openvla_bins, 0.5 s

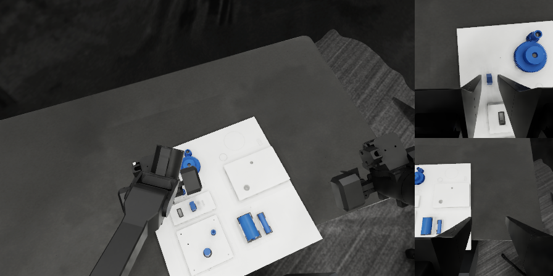R 306 67 606, -18 -9 98, 94 -32 14, 50. L -116 124 755, -12 3 99, 95 -29 12, 23. Camera 789, -1 -43 -90

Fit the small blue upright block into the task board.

128 128 128 128 128 128 150 128 130 130 127 125 125 73
